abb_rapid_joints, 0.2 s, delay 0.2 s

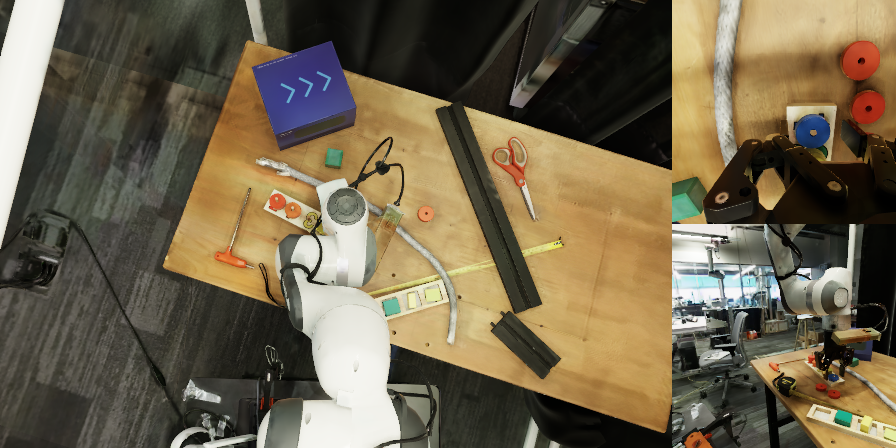R joints -17 21 15 -129 -8 149 -63, 540 -17 27, 0 0 -100, -91 41 0, 56. Camera 332 -14 1374, 17 1 -99, 6 -100 0
MoveAbsJ [-17.3,20.6,14.8,-129.3,-8.1,148.9,-63.0], vmax, fine, tool0;
g_MoveTo 55.6;

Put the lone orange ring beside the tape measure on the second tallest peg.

MoveAbsJ [-19.6,14.2,15.6,-127.4,-4.5,140.8,-67.5], vmax, fine, tool0;
g_MoveTo 55.0;
